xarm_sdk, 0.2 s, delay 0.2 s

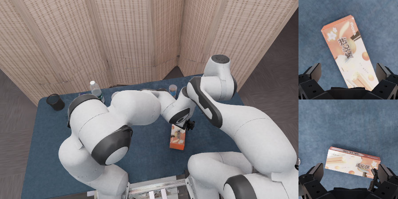R 326 -259 304, -2 -1 -100, -100 0 2, 85. L 277 -152 168, 0 0 -100, 58 81 0, 85. Camera -165 37 1127, 55 -2 -83, -5 -100 -2
right.set_servo_cartesian([325.8, -259.2, 304.2, 178.9, -0.5, -90.2])
right.set_gripper_position(849)
left.set_servo_cartesian([276.9, -151.7, 168.1, -179.8, 0.1, 144.3])
left.set_gripper_position(848)

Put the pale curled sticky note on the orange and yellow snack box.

finish()
